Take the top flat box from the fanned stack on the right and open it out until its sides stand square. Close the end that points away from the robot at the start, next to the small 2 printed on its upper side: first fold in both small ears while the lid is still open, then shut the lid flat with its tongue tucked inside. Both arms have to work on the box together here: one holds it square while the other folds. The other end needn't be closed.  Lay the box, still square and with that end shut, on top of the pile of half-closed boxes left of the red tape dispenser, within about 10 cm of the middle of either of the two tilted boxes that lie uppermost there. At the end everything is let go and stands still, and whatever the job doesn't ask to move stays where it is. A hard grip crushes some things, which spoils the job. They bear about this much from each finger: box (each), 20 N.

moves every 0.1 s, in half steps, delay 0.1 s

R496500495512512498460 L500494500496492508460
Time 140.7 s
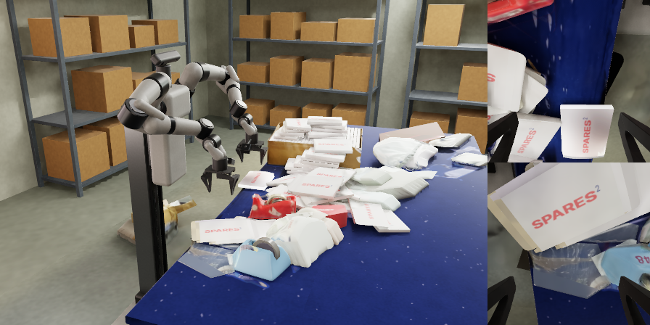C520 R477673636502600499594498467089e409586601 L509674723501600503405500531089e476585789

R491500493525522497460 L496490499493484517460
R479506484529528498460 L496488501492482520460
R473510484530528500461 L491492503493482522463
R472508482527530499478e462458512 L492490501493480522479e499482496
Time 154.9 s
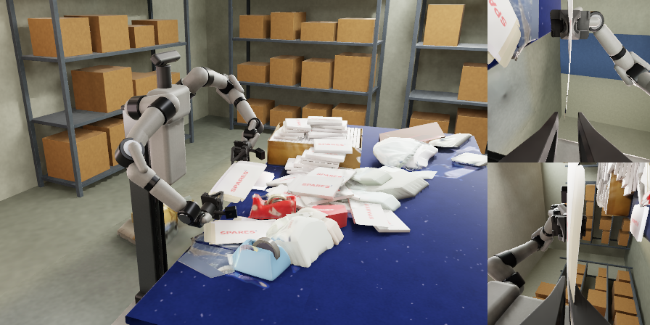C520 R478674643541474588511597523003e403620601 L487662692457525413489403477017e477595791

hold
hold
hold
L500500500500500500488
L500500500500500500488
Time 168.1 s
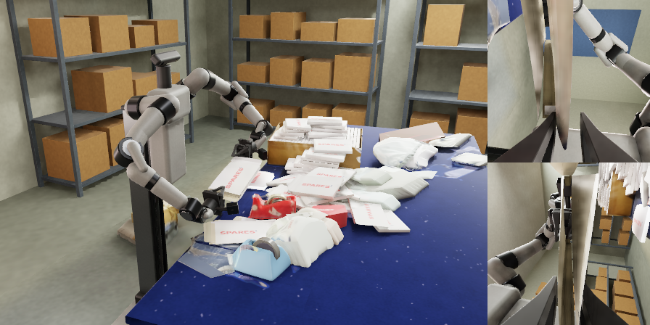C520 R480672646541475588511597523017e402620601 L487657689443511418495401490021e481603787

L504500505496484499500
L511498517492482503500
L532500512493482505500
L544504499493484505500
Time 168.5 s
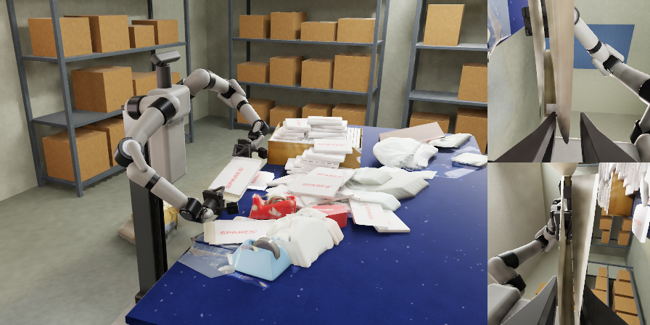C520 R480672646541475588511597523017e402620601 L489657691452508413496400492021e479601790

L546504492492484503500
L537500491492488501500
L523500494496492499500
L520498491496494501500
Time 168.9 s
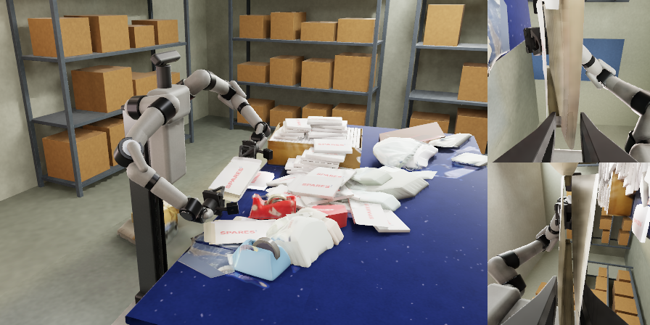C520 R480672646541475588511597523017e402620601 L495657690458504409499400496021e479603789

L519498489496494501500
L519498489498494501500
L514498491498494501500
L514500491
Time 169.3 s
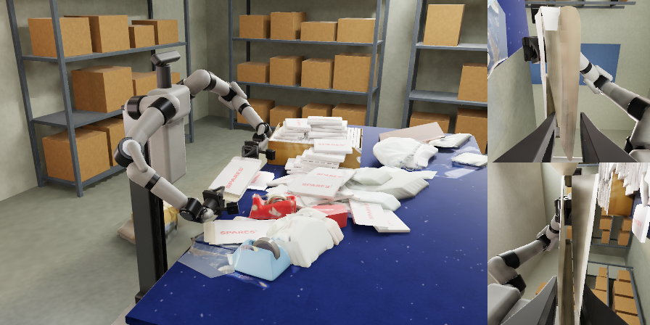C520 R480672646541475588511597523017e402620601 L499657689462502408500400498021e480604788

L516500492497496499500
L514500493497494499500
L512500491
L509500495
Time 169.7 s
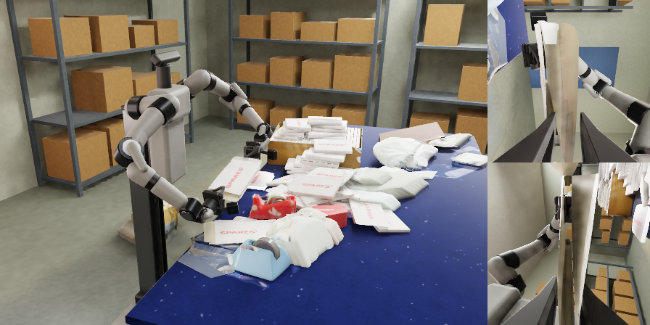C520 R480672646541475588511597523017e402620601 L501657688464501407500400499021e480605788

L507500495
L506498498
L504498499
L504498499
L504498499
hold
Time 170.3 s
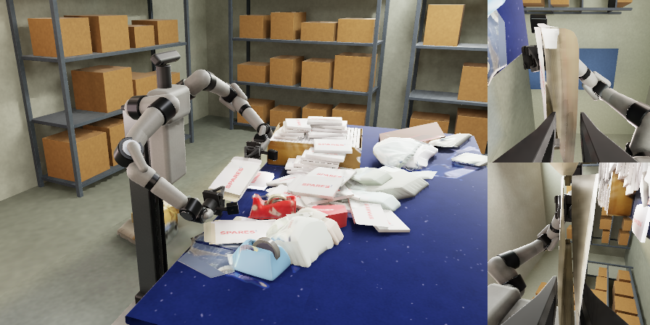C520 R480672646541475588511597523017e402620601 L501657687464501407500400499021e480605788

hold
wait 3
L499496498500500500484
L499490496498500501484
L498492494488500507494
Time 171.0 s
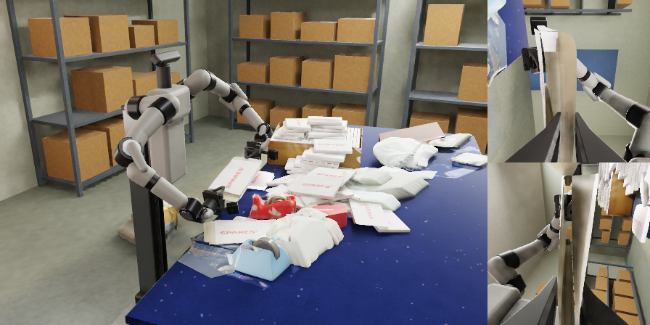C520 R480672646541475588511597523017e402620601 L502657687465501406500400499007e480606787

L495492493473500514500
L494498494468500518500
L495506498468500518500
L495506498468502518500
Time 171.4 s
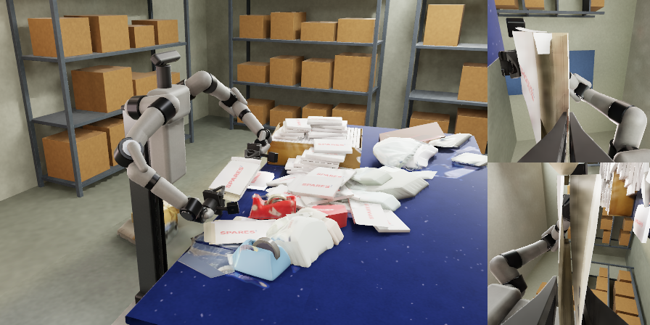C520 R480671646541474588511597523017e402620601 L502655686466485407507401514002e480611787

L492504495468502518500
L491502493468502518500
L491502493468502518500
L492502495483502511500
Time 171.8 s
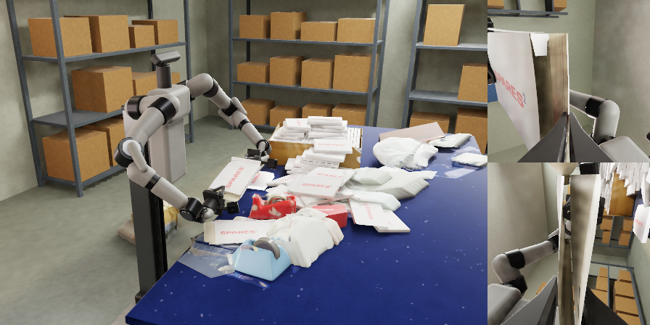C520 R480671646541474588511597523017e402620601 L502655685470457415518410539002e480622783

L492502496495502504500
L496500499
L496500499
L496500499
L495500498
L496500499
L496500499
hold
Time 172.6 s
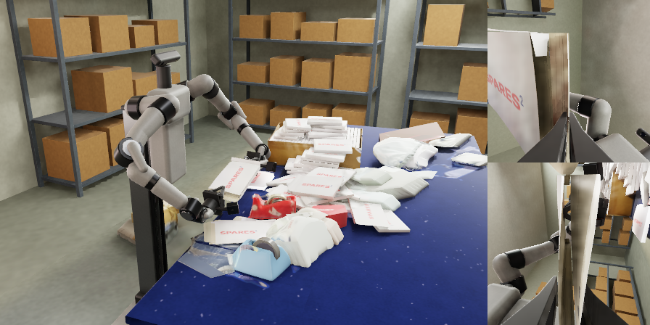C520 R480672646541475588511597523017e402620601 L501656685471453417521412543002e480625781

hold
hold
L501502502504500499534
L501504504508500497534
L513502519522502490521
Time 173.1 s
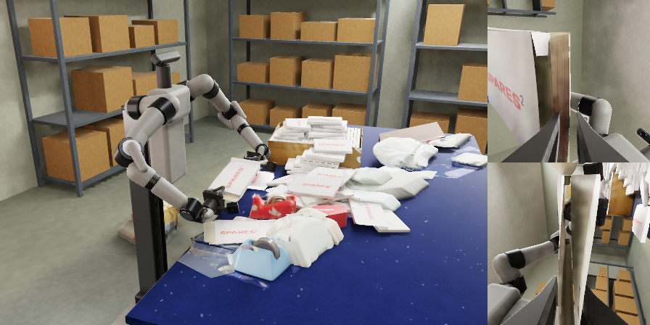C520 R480672646541475588511597523017e402620601 L501656685471454416521412542023e480624781

L526502535532504484500
L530480536537500480500
L522462526537498480500
L506454504536500481500
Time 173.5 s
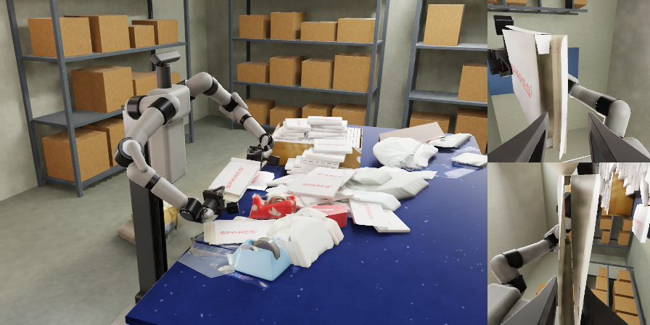C520 R480672646541475588511597523017e402620601 L504655689465476409511403521035e481614785

L497462491537500480500
L490482478536500481500
L492500473535498479500
L500520487535496479500
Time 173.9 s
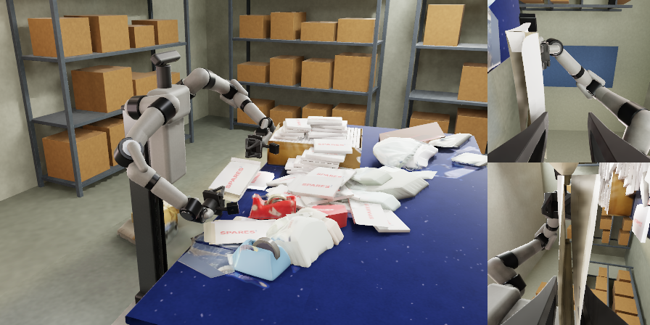C520 R480672646541475588511597523017e402620601 L502650686462506407498400494035e481601788

L506524500533498480500
L510528503521500488500
L506530498508504497500
L498528488501508504500
